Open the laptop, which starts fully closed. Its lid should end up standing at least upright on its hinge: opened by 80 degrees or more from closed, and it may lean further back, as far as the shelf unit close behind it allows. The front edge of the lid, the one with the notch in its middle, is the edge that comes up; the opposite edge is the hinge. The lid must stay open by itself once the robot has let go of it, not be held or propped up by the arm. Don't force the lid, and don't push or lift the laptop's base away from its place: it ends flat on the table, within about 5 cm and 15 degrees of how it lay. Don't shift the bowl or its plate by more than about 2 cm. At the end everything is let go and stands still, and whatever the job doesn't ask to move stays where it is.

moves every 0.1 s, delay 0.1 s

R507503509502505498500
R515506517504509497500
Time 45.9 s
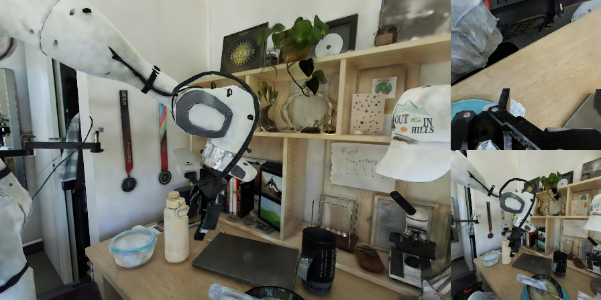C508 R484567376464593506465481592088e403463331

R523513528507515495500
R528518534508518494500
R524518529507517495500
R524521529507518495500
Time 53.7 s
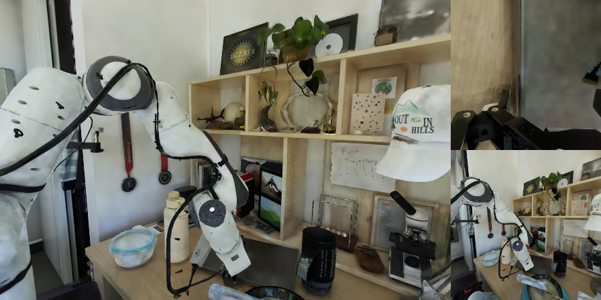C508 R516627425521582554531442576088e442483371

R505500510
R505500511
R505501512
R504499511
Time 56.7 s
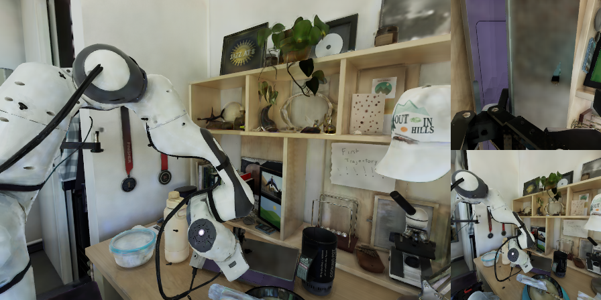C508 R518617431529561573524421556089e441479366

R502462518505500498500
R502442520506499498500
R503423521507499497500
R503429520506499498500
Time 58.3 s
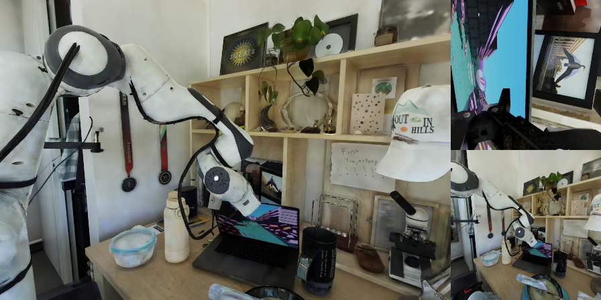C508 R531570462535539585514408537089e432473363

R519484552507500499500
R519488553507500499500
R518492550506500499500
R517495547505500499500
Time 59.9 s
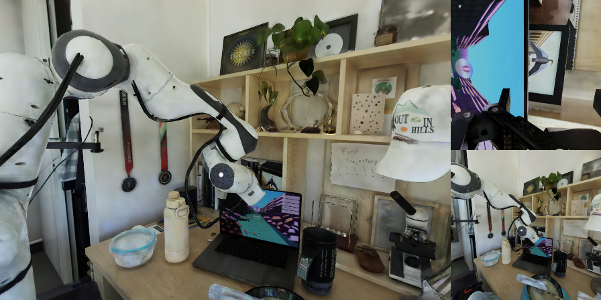C508 R535558466538529588510404527088e431473363

R481488491499498503500
R484497495498498504500
R487502497498498504500
R488502498498498504500
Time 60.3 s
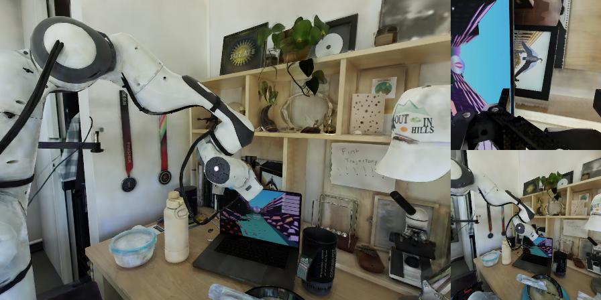C508 R533554464538528588509404526088e428470359

R489501499498498504500
R491500499499499503500
R493499500
R495499500
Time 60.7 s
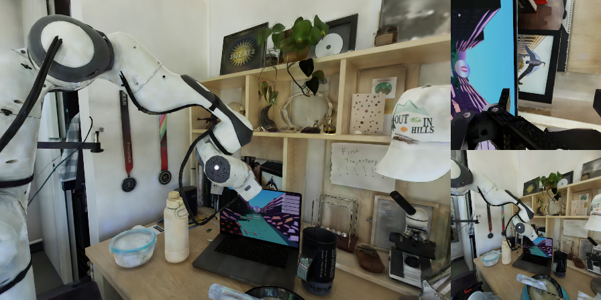C508 R531555463536529588511404527088e427470359

R497500500
hold
hold
R502501500
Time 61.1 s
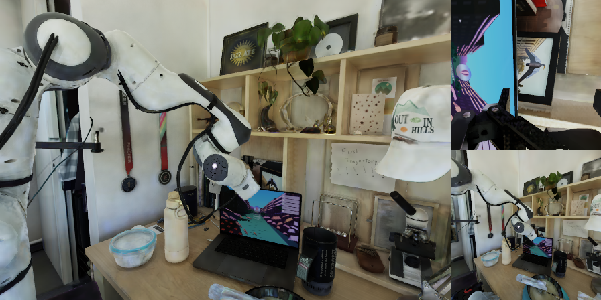C508 R530554463536530588512405528088e426469358

R502501500
R502501501
R502501501
R502501501
R502501501
R502501501
R502501501
R502501501
R502501501
R502501501
R502501501
R502501501
hold
R502500501
hold
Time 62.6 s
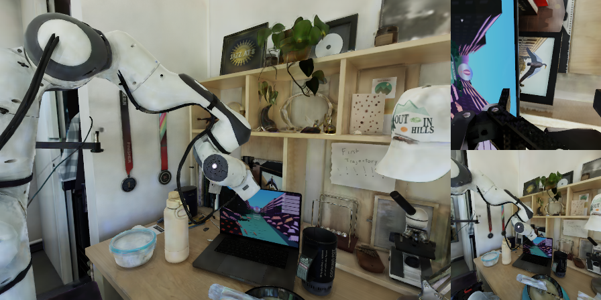C508 R530555463536531588512405528088e426469358

hold
hold
hold
hold
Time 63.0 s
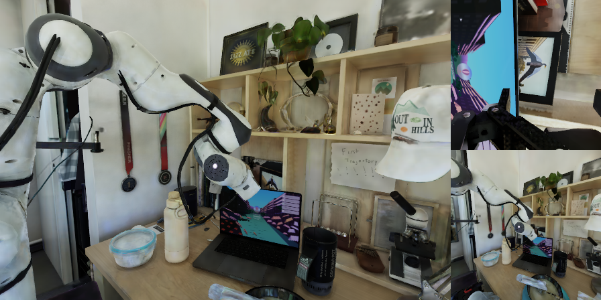C508 R531555463536530588512405528088e427470358

hold
hold
hold
hold
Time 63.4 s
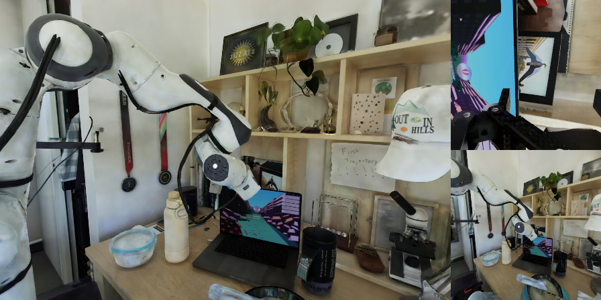C508 R531555463536530588512405528088e427470358

hold
hold
hold
hold
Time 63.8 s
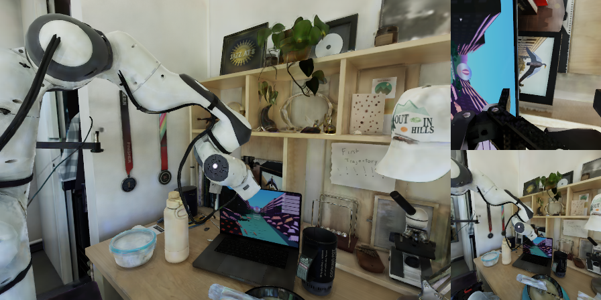C508 R531555463536530588512405528088e427470358

hold
hold
hold
hold
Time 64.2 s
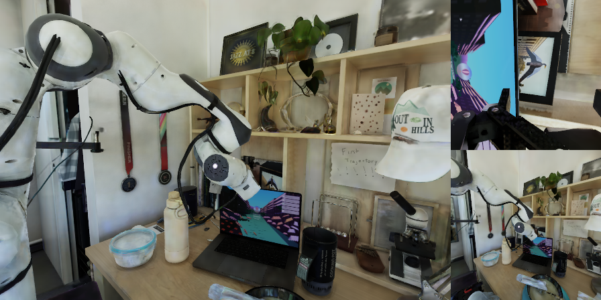C508 R531555463536530588512405528088e427470358

done
